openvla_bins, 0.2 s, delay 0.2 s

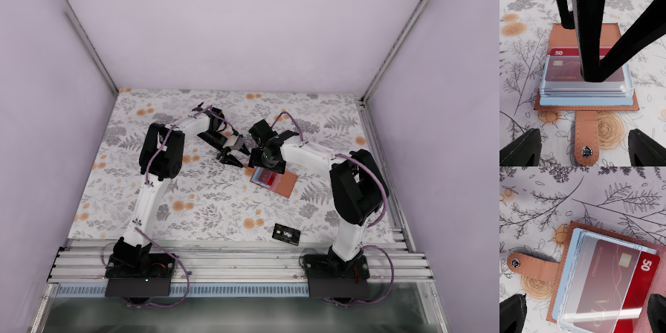R 57 -6 906, -9 20 98, 98 21 5, 79. L -22 -29 936, 80 56 23, -41 78 -46, 58. Camera 850, 4 -49 -87

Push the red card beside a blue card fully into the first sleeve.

128 128 128 127 130 131 215 128 128 128 128 128 128 158
